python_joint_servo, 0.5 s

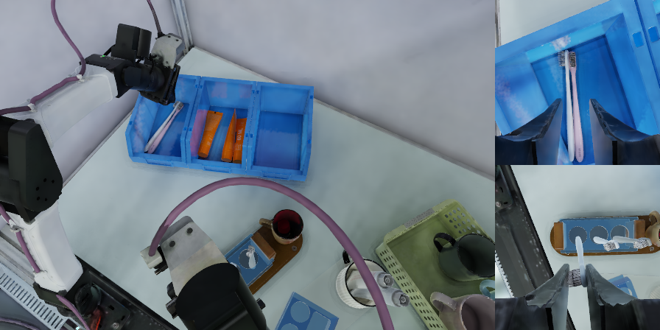R joints 65 87 96 -55 -5 -4, 155 43 293, 23 66 -71, 94 -34 0, 15. L joints 15 117 94 -28 4 12, 498 437 114, 63 9 -78, 6 -100 -6, 25. Camera 149 -28 770, 38 24 -89, 52 -86 -2
right.servo_j([1.130, 1.515, 1.674, -0.963, -0.080, -0.067])
right.gripper.move(0.015)
left.servo_j([0.265, 2.045, 1.639, -0.494, 0.069, 0.205])
left.gripper.move(0.025)

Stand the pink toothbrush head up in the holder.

right.servo_j([1.141, 1.537, 1.649, -0.937, -0.066, -0.064])
right.gripper.move(0.000)
left.servo_j([0.251, 2.164, 1.659, -0.528, 0.012, 0.162])
left.gripper.move(0.026)
